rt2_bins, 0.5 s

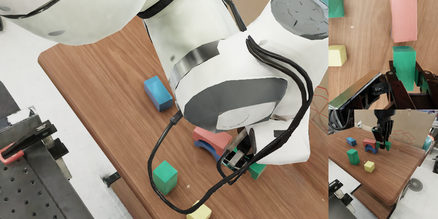R 589 -113 56, -1 0 -100, 97 24 -1, 29. Camera 303 -286 731, 29 42 -86, 82 -57 0

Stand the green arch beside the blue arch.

0 128 128 113 128 128 128 255
